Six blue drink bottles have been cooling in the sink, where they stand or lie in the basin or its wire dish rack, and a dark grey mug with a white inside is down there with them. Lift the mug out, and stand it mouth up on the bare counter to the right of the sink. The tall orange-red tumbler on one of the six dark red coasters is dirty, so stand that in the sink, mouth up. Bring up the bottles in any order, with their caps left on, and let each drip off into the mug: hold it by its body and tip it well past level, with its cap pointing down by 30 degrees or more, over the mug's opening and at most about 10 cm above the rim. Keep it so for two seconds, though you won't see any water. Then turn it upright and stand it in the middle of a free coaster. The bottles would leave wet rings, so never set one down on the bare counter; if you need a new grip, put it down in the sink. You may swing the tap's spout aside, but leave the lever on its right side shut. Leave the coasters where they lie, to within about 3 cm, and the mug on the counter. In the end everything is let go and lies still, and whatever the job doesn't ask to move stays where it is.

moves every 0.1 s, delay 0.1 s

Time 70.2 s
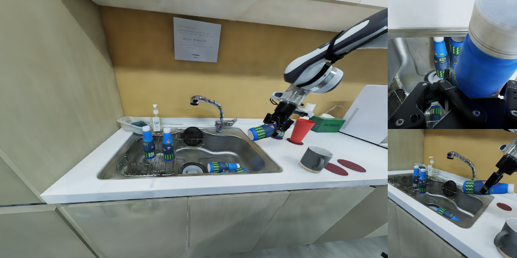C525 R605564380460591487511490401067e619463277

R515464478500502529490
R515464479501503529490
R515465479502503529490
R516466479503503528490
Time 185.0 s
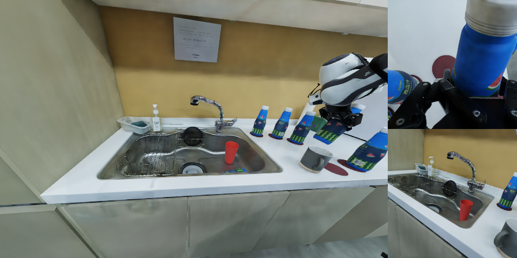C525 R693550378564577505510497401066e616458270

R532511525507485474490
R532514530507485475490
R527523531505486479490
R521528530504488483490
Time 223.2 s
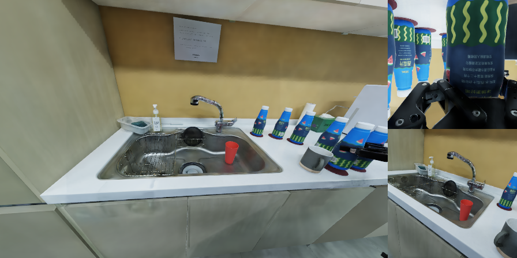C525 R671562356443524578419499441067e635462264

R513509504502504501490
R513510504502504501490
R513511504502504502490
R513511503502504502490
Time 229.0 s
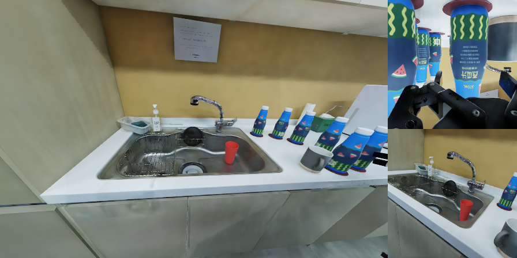C525 R686565341446521582416498446087e643465261

R507491485
R507492485
R507492486
R506492486
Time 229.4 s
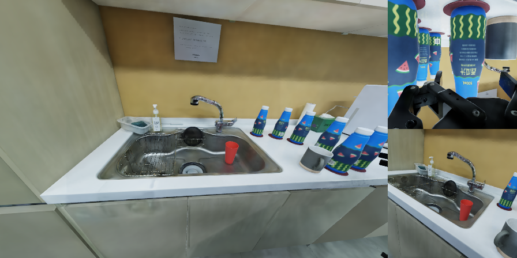C525 R688564338446521582416499445087e644465260

R506493487
R504493489
R503494492
R501495493
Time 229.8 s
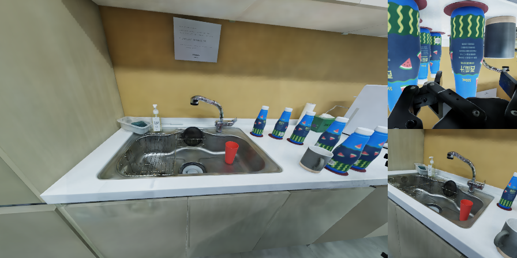C525 R689563336446521582416499445087e644465259

R501495494
R501495494
R501495494
R502496495
R502497497
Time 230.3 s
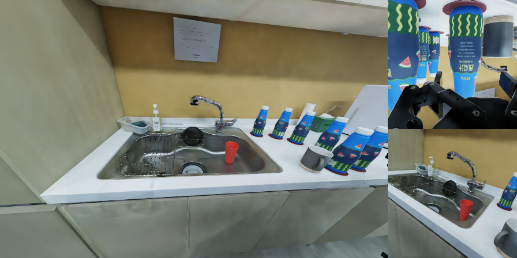C525 R689562335445521581417499444087e644465259

R501498499
hold
hold
hold
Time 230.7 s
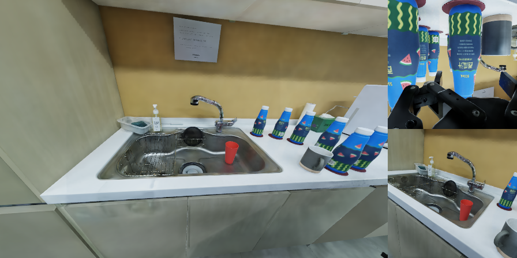C525 R690562335445521581417498444087e644465259

hold
hold
hold
hold
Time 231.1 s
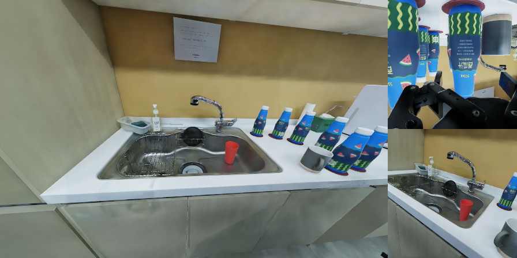C525 R690562335445521581417498444087e644465259

hold
hold
hold
hold
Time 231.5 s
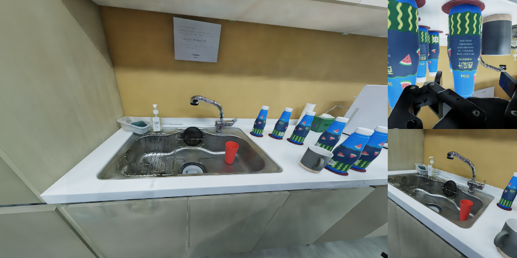C525 R690562335445521581417498444087e644465259

hold
hold
hold
hold
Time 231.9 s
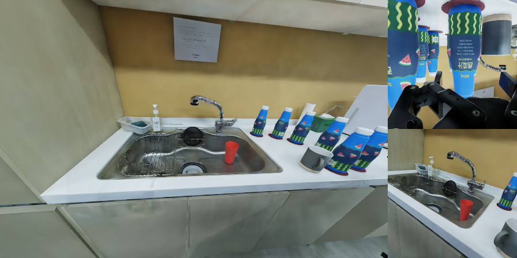C525 R690562335444521580418498443087e644465259

done
